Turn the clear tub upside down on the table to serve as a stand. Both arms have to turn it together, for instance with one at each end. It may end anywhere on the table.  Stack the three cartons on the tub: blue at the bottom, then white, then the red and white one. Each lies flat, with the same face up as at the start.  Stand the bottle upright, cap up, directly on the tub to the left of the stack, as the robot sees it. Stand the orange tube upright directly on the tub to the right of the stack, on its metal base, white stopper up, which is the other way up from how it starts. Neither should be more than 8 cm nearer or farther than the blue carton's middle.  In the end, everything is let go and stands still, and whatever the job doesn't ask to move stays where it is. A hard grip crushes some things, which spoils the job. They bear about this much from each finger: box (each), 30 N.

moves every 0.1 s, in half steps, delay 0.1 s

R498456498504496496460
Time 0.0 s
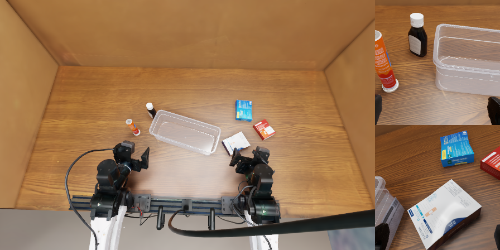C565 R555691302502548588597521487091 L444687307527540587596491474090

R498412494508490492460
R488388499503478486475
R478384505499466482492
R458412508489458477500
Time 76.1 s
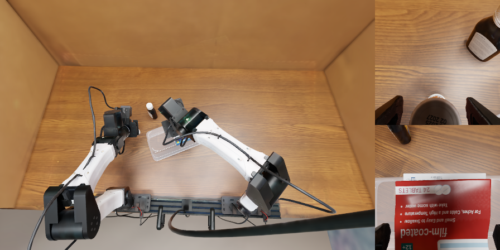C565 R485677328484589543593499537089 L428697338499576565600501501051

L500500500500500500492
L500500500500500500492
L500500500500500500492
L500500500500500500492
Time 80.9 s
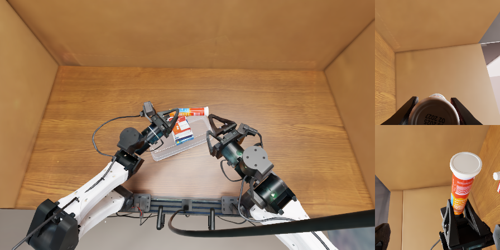C565 R512636309444512582498599484089 L489645325576492565499401489028

R483536513490498497500 L500492496506502500500
R481538513490498495500 L496492500508498502500
R481540515490500493500 L494494502508498504500
R483538513492500492500 L492494504508496506500
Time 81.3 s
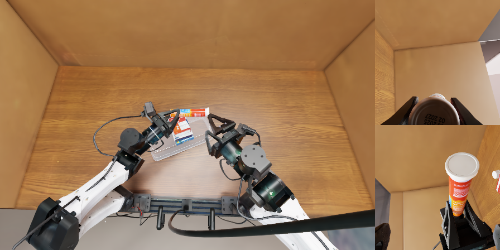C565 R511638310443514581498598482089 L489645325576491565499401487028

R487532513494500492500 L492494502506498504500
R491528513494500494500 L496494500506498502500
R491526511494500494500 L498494500
R491524511496500494500 L498494500
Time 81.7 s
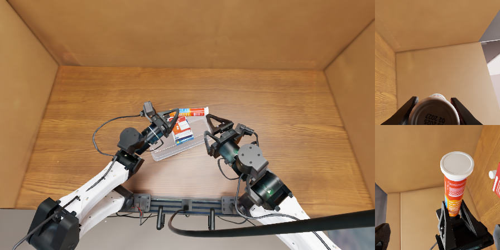C565 R510639310444515581499598481089 L488646326575491565500401486028

R491524511496498494500 L498492500
R492520506 L498492500
R494512502 L498492500
R496504500 L498494500
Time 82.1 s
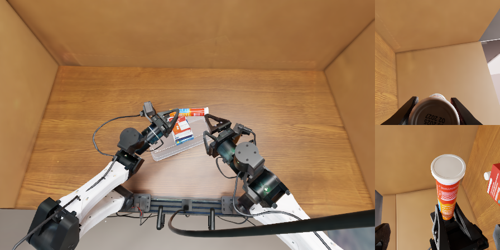C565 R509642311444518581500598478089 L488645326575491565501401485028

L498494500
L500494500
L500496498
L500496498
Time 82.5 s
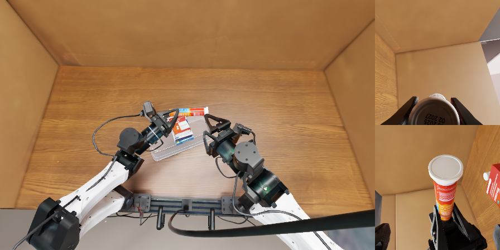C565 R509642311444518581501598478089 L488645326575491565501401485028

L500496498
L500496498
L500496498
L500496498
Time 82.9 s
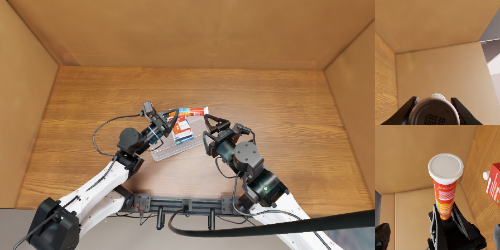C565 R509642311444518581501598479089 L488645326575490565501401485028

hold
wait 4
R497504512498500502494
R491508527498498502494
R486514533496498502488
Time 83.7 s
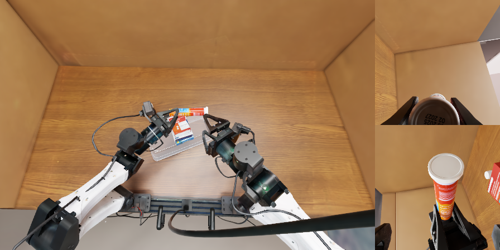C565 R508642313443517581500598479084 L488645326575490565501401484028

R482518533496498500490
R478480535508498498494
R478446539520498497500
R478444543518500497500
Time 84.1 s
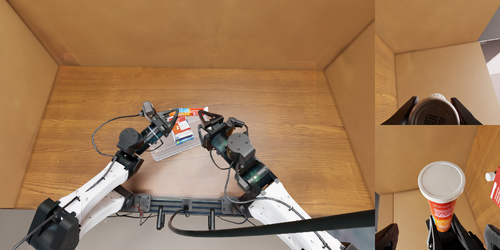C565 R504644319442518579503598479074 L488645326575490565501401484028

R478446543516500501500
R482462539506502508500
R484468537499504514500
R483466527501506514500
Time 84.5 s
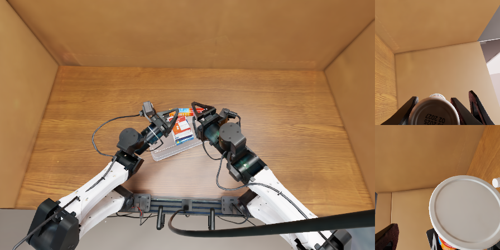C565 R499644326442518580504598481074 L488645326575490565501401484028

R483462521503506514500
R491474511503506510500
R498484504500506506500
R502490502498506504500
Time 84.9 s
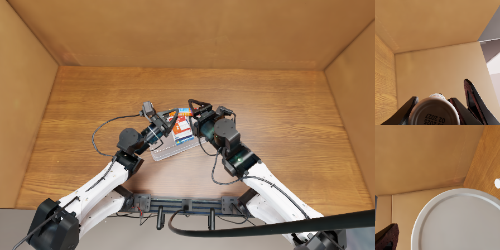C565 R497644328442517580502598480074 L488645326575490565501401484028

R504496502498504504500
R504500500498504502500
R504506500496504502500
R504512500496504500500
R504518500494504500500
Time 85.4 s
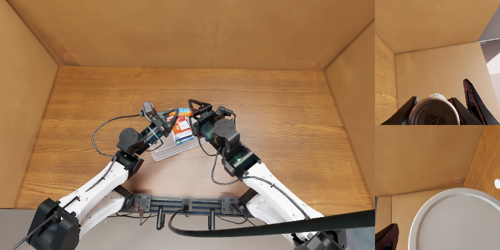C565 R497645328443518580502598480074 L488645326575490565501401484028

R504514500494504500500
R504508500
R504504500
R504504500
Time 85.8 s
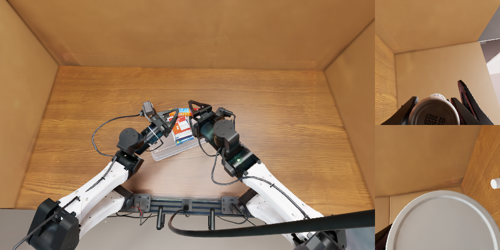C565 R497646328443519580502598479074 L488645326575490565501401484028

R504504500
R504504500
R502504500
hold
hold
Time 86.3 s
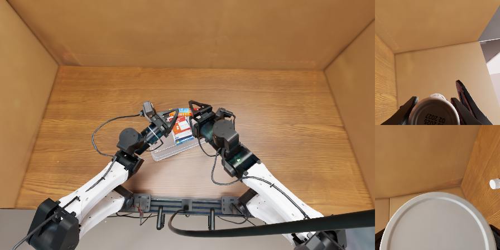C565 R497647328444520580501597477074 L488645326575490565501401484028

hold
hold
hold
R500498500502500500495
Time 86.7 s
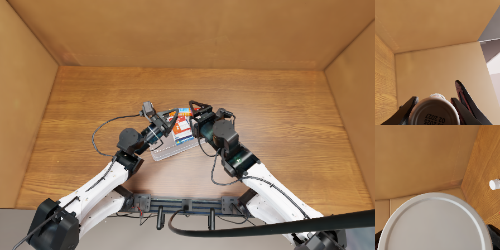C565 R498647328444520581501597477074 L488645326575490565501401484028

R500498500502500500495
R500500500502500500492
R500498500502500500492
R500498500502500500492
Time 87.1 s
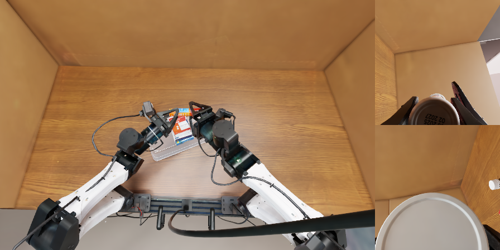C565 R498648328444520581501597477063 L488645326575490565501401484028

R500496500502500500492
R500496500502500500492
R500496500502500500492
R500496500502500500492
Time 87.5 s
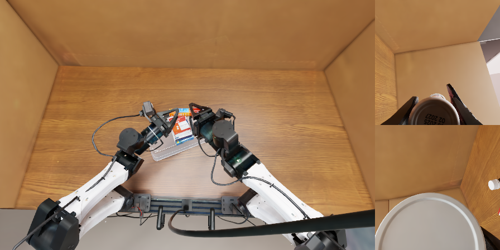C565 R498647328444520581501597477052 L488645326575490565501401484028

R500498500500500500492
R500498500500498500492
R500498500500498500492
R500498500500498500492
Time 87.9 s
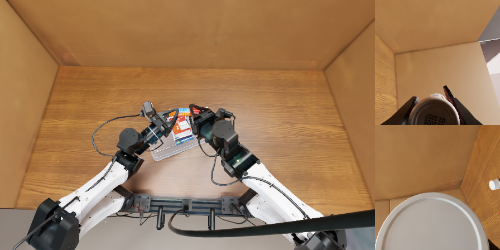C565 R498647328444520581501597477040 L488645326575490565501401484028

R500498500500498500492
R500498500500500500492
R500498500500500500492
R500498500500500500492
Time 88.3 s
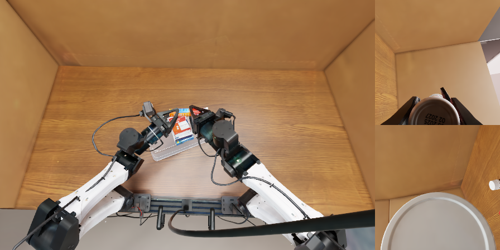C565 R498647328444520581501597477028 L488645326575491565501401485028

R500500500500500500492
R500498500500500500495
R500498500500500500495
R500498500500500502506
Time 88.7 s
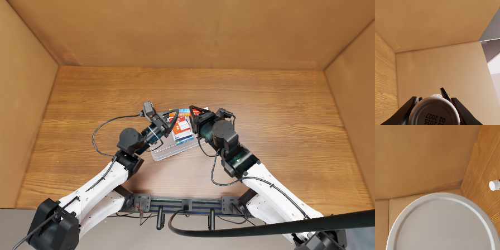C565 R498647328444520581502597478028 L488645326575491565501401485028

hold
hold
hold
L500498500500500500540
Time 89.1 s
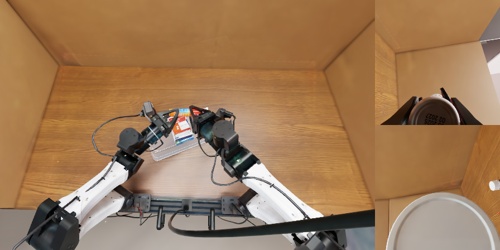C565 R498647328444520581502597478028 L488645326575491565501401485028

L500498500500500500540
L500502502498500502537
L500506502498500502517
L502504502498500502508
